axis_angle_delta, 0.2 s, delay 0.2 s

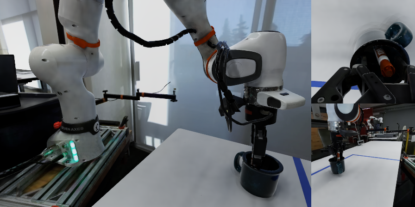R 583 -28 104, 9 -3 -100, 31 95 0, 50. Camera 357 -493 399, -16 94 -30, 99 17 0

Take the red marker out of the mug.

position: -0.1 0.2 0.1; rotation: -0.22 -0.17 -0.96 1.0; gripper: 5.0
